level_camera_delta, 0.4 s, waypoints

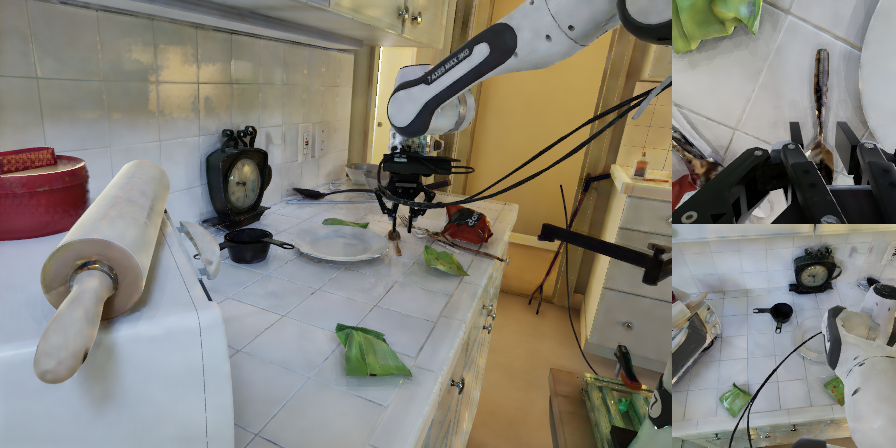R 167 310 962, 2 100 2, -100 2 3, 30. Camera 360, 2 31 95, 100 -6 0

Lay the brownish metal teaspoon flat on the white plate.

R492536501498498502500
